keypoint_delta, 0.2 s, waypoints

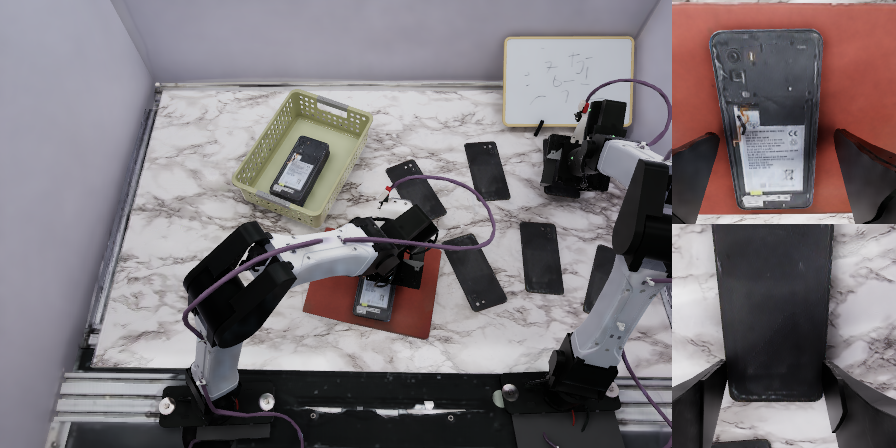R 475 911 606, 11 86 50, 98 -1 -20, 76. L 69 910 396, 10 89 44, 98 -1 -20, 92. Camera 940, -2 87 49, 100 2 0

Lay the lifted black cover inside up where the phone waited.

R499507496513501496485501502 L496506498504501497495502499
